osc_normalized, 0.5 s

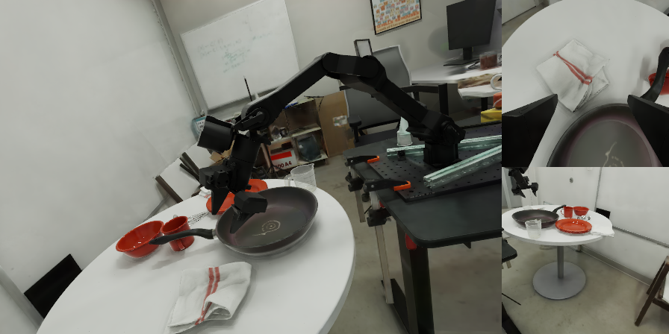R 558 204 156, 55 23 -80, 61 -76 20, 85. Camera 357 671 414, 20 -93 -31, -95 -11 -30

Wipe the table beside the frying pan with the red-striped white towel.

[0.033, 0.203, -0.294, -0.045, 0.029, 0.142, -0.97]
